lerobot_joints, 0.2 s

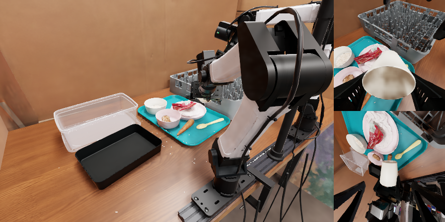R joints 22 98 92 -69 -30 82, 314 -37 227, 5 55 -83, -82 -46 -35, 93. L joints -28 67 36 -6 14 10, 289 50 165, 55 -58 -60, -72 -70 2, 73. Camera -173 564 475, 72 -49 -50, -57 -82 -1
{"right_j1.pos": 21.6, "right_j2.pos": 97.5, "right_j3.pos": 91.9, "right_j4.pos": -68.9, "right_j5.pos": -30.1, "right_j6.pos": 81.8, "right_grip.pos": 100, "left_j1.pos": -28.0, "left_j2.pos": 67.4, "left_j3.pos": 36.1, "left_j4.pos": -6.4, "left_j5.pos": 14.2, "left_j6.pos": 9.8, "left_grip.pos": 79}

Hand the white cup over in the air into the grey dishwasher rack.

{"right_j1.pos": 21.6, "right_j2.pos": 97.5, "right_j3.pos": 91.9, "right_j4.pos": -68.9, "right_j5.pos": -30.1, "right_j6.pos": 81.8, "right_grip.pos": 99, "left_j1.pos": -27.2, "left_j2.pos": 65.9, "left_j3.pos": 33.0, "left_j4.pos": 0.8, "left_j5.pos": 18.0, "left_j6.pos": 10.4, "left_grip.pos": 35}
